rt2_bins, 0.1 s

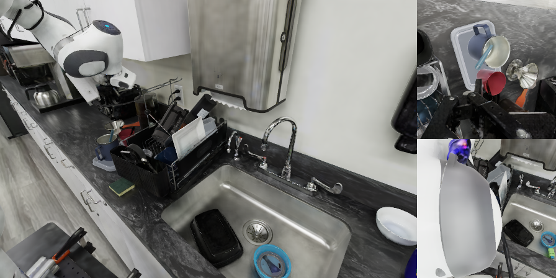R 502 283 432, 9 51 -85, 15 84 52, 78. Camera 71 -458 740, 73 46 -51, 52 -85 -3

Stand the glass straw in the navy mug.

0 128 127 132 128 128 128 29
